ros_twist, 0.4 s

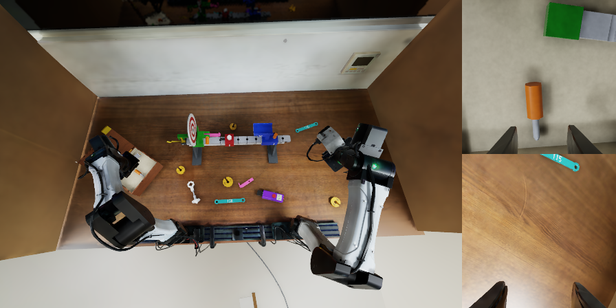R 270 -344 288, 51 -19 -84, 49 -74 46, 38. L 281 457 126, 15 15 -98, 80 -60 3, 29. Camera 40 22 909, 35 0 -94, -3 -100 -1

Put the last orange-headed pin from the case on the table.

right_twist: {linear: {x: 0.000, y: 0.000, z: 0.000}, angular: {x: 0.00, y: 0.00, z: 0.00}}
right_gripper: {position: 0.039}
left_twist: {linear: {x: -0.001, y: 0.000, z: 0.000}, angular: {x: 0.00, y: 0.00, z: 0.00}}
left_gripper: {position: 0.029}
